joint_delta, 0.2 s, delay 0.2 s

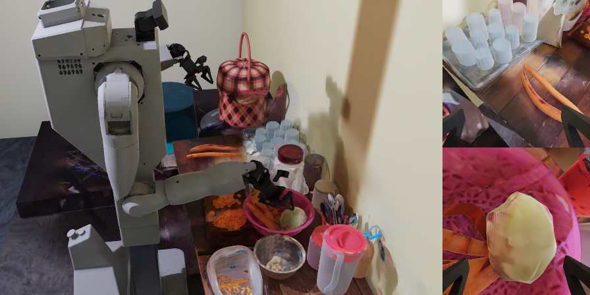R joints 3 5 -2 107 74 -43 61, 556 -218 114, 57 -3 -82, 52 -76 39, 89. L joints -40 35 47 -116 17 24 72, 345 488 287, 57 -58 -58, -71 -71 1, 89. Camera 130 -1532 1316, 12 82 -56, 99 -14 0

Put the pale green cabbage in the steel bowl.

R474501492448485512476501
